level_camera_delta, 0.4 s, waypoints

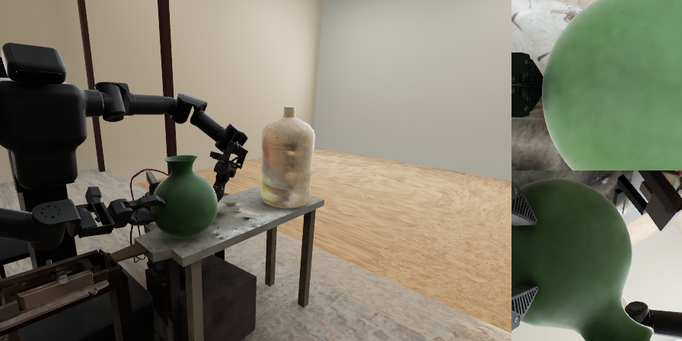R -341 425 987, 63 20 75, 50 -84 -19, 69. L -171 469 1186, -31 89 -33, -75 -2 66, 0. Camera 571, 1 27 96, 100 -2 0

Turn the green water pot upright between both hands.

R499511506504499500498 L500502491498501499500
